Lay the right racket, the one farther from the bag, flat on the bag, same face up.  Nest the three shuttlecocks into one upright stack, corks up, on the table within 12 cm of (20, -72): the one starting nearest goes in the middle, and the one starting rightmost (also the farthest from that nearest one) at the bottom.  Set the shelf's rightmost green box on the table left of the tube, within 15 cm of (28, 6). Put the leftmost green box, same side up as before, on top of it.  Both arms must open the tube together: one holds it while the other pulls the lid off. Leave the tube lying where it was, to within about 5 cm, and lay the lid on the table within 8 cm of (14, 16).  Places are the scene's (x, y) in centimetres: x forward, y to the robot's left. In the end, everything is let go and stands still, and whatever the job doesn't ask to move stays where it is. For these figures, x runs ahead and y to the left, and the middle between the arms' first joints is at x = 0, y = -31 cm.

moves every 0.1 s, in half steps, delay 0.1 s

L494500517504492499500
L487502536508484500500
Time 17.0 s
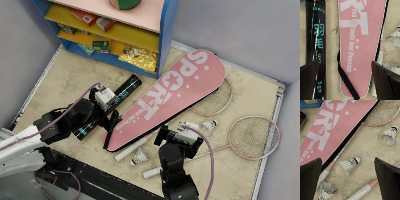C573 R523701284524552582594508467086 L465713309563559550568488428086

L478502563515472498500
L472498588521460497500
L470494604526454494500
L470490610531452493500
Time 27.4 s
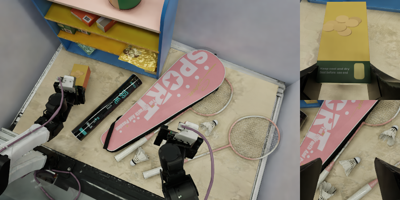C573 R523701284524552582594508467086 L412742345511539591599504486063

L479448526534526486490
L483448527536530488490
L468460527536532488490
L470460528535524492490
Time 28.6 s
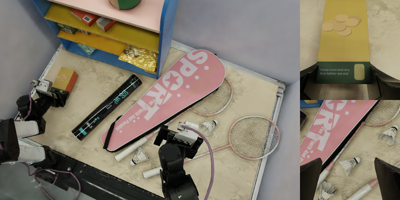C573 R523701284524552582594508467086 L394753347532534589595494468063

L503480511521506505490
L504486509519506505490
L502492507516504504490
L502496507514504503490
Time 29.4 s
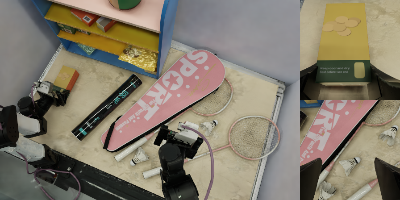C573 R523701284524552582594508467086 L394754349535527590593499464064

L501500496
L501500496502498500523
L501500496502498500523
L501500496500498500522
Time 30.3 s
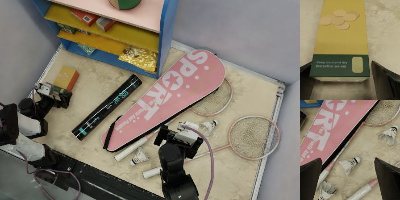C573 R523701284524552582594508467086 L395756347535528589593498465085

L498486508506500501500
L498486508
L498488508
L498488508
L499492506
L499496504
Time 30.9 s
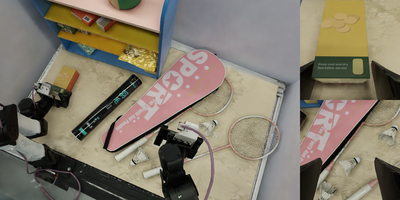C573 R523701284524552582594508467086 L394754347535527590593499465085

L499498504
hold
hold
hold
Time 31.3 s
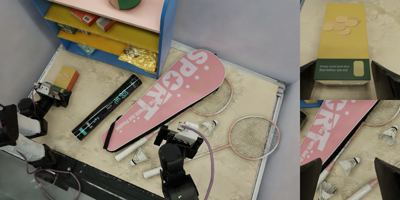C573 R523701284524552582594508467086 L394753348534526590593500465085

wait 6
L499474496
L496446491
L495410495504502507500
L496392499507504514500
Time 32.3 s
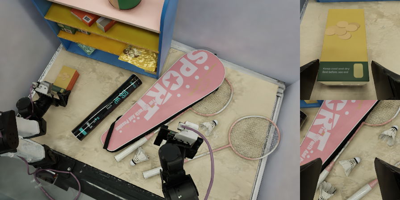C573 R523701284524552582594508467086 L393744349533521592594503465085

L504440509502510523500
L508490518498512533500
L510526527499514539500
L512522534505514545500
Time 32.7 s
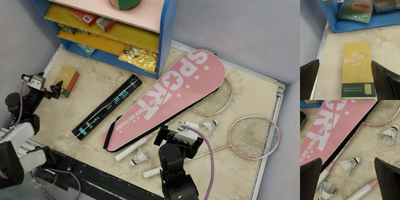C573 R523701284524552582594508467086 L393733353534518592591518463085

L510494544518514550500
L508474551528514552500
L505472555530516553500
L505470555532516553500
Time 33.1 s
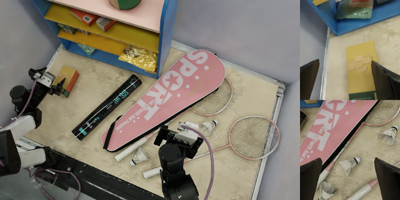C573 R523701284524552582594508467086 L394732360537518591582540459085

L505466555533516556500
L509464554534516554500
L511466554534516554500
L511470554534516554500
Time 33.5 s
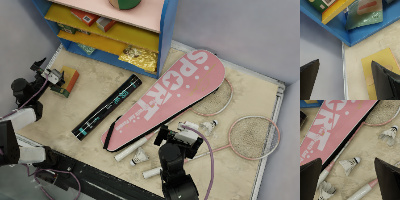C573 R523701284524552582594508467086 L394728368540514591567563461085

L513476555534516554500
L516478553534516554500
L520482552536516552500
L522484553536516552500
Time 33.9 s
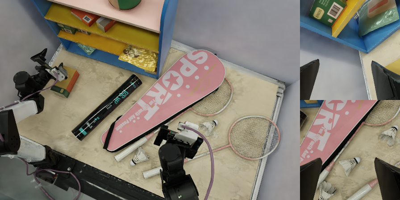C573 R523701284524552582594508467086 L394726377542511590547582468085

L524488553538516553500
L524486553538516553500
L526484552541516551500
L529484550541516551500
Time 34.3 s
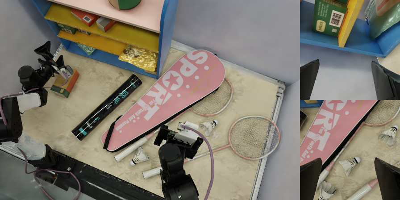C573 R523701284524552582594508467086 L395726386545507589525595480085

L530486547538516547500
L531488543533514541500
L531488541524512529500
L532490537516510520500
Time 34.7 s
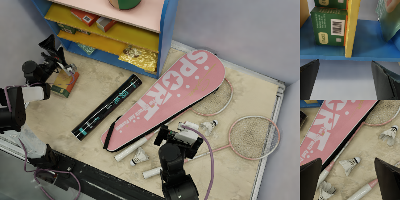C573 R523701284524552582594508467086 L397725394548503588505600494085

L533492531507508512500
L528498521504506507500
L525508516499506504500
L519518515495504503500
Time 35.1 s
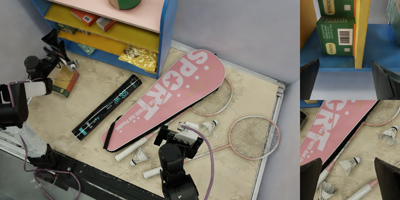C573 R523701284524552582594508467086 L400722399550499587501600500085

L518518517495502503500
L520514517495502503500
L520516517493502502500
L518518517493502502500
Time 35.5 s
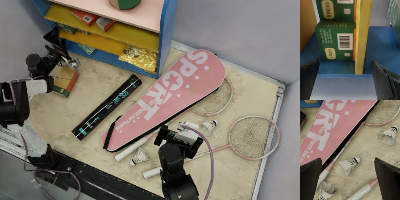C573 R523701284524552582594508467086 L402722401551499586501600501085

L514520512491502502500
L511522507491500502500
L510522502491500502500
L508520502493500502500
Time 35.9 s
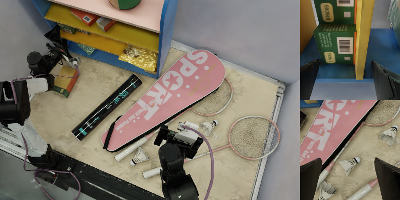C573 R523701284524552582594508467086 L402722402551500586501600500085

L508518502494500500500
L508518502
L508516502
L506512501
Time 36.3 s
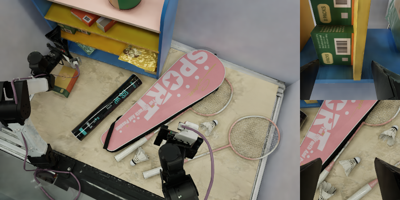C573 R523701284524552582594508467086 L403724402551501586501600498085

L501504502
hold
hold
hold
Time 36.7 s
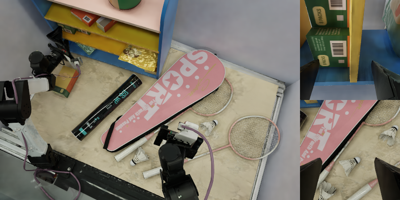C573 R523701284524552582594508467086 L403724403551502586501600497085

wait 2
L502484499
L505468497
L505454495
L507436496
L507430496508500502500
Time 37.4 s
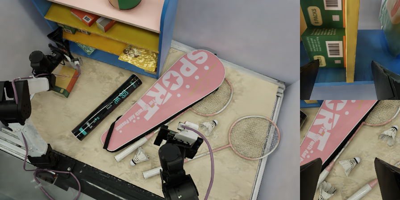C573 R523701284524552582594508467086 L404726403551506586501600493085

L505434495510500500500
L503450495508500500500
L503466495
L508466508
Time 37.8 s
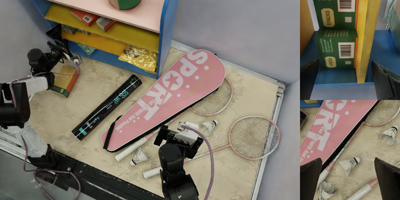C573 R523701284524552582594508467086 L404722403551505586500600494085

L515464522506502500500
L520464536506502500500
L520478542
L521484547
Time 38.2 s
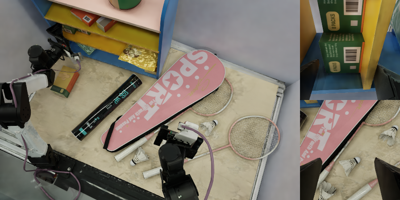C573 R523701284524552582594508467086 L406719407551505586500600494086

L523484549508500500500
L523484547508500500500
L522484545508500500500
L515484532506500500500
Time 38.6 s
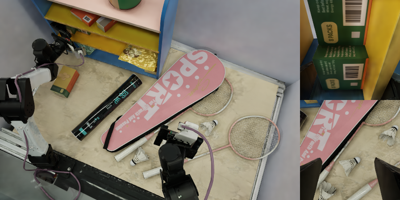C573 R523701284524552582594508467086 L409720414552505585500600494086

L508494518501500502500
L502502507499500504500
L501506502497500505500
L501510502497500505500
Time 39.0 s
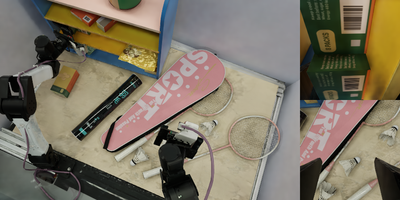C573 R523701284524552582594508467086 L410720416552506585499600494086

L500514500495500505500
L502516499495500505500
L502518499492500506500
L502518499492500506500
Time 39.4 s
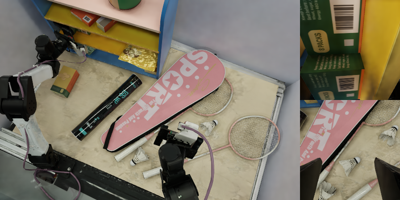C573 R523701284524552582594508467086 L410722416551509585496600491086

L502516499493500504500
L503516497493500502500
L503516497494500500500
L503516497494502500500
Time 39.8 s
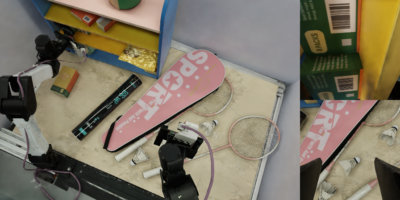C573 R523701284524552582594508467086 L410722416551510586494599492086

L503516497492502498500
L503514497492502498500
L503514497494500499500
L503514497494500499500
L501514496494500499500
L503514497494500499500
L501512496494500499500
L501512496
L503512497
L501512496
L501512496
L501512496
L500512498
L500512498
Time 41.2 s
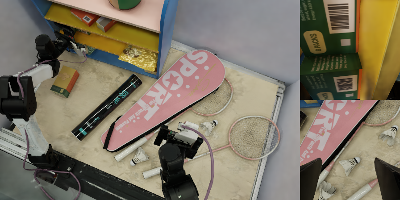C573 R523701284524552582594508467086 L410723416550511586494599491086

L500510498
L500510498
L500510498
L500508498
L500506498
L500506498
L500506498
L500506498
L500506498
L500506498
L500506498
L500506498
L500506498
L500520498
L500534498
L499532489
L498532483
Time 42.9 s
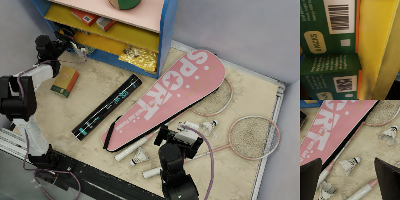C573 R523701284524552582594508467086 L410723416550510586495600492086

L498532477
L497532472494502500500
L495532470491502502500
L495532470491502502500
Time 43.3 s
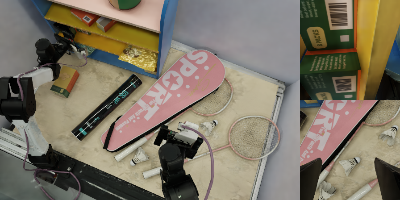C573 R523701284524552582594508467086 L409722412550508586495600493086

L495532470491502502500
L495532470491502502500
L495532470491502502500
L493532469493502502500
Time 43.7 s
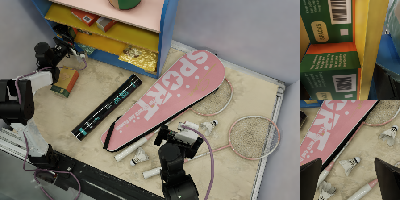C573 R523701284524552582594508467086 L409722408550509586495600493086

L493532469493502502500
L493530471493502502500
L493532471491502502500
L493530471491504502500
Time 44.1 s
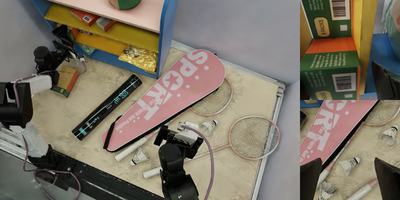C573 R523701284524552582594508467086 L409723404550508586495600493086

L493530478491504502500
L493530486493504502500
L496510493499504498500
L495492495505504495500
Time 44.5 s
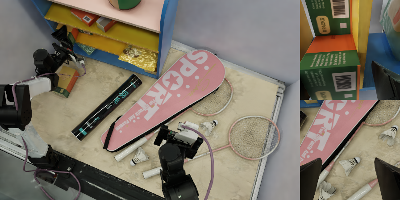C573 R523701284524552582594508467086 L409723401550508586495600493086

L495476497508504492500
L495462497513504491500
L496466499510504492500
L496468499512504495500
